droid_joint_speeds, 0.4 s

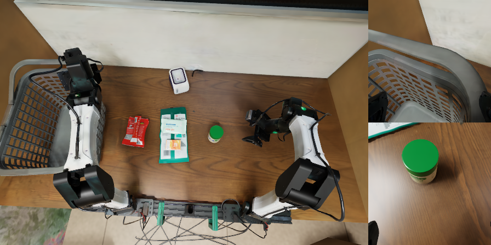R joints -16 102 81 -71 -41 -92, 335 -235 165, 16 62 -76, 97 -24 0, 97. L joints 16 95 88 -19 -25 2, 458 453 337, 66 64 -39, 60 -77 -24, 80. Camera 26 36 908, 40 0 -92, 6 -100 2

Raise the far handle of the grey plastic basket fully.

[0.00, 0.00, 0.00, 0.00, 0.00, 0.00, 0.01, -0.09, -0.32, -0.31, 0.23, -0.55, -0.34, 0.17]
